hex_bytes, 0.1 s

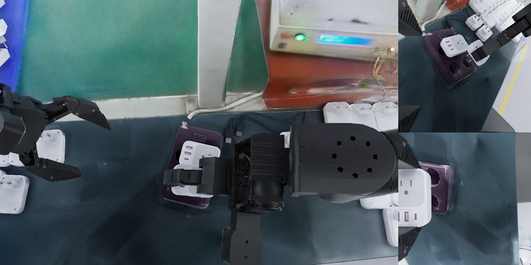R -12 643 115, -36 92 12, -93 -37 5, 82. L -192 602 168, 67 74 -11, -56 39 -73, 102. Camera 757, 0 95 32, 100 0 0

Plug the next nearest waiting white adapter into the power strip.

8047FD8178858218309F67FC8067F87687CC8C50D5
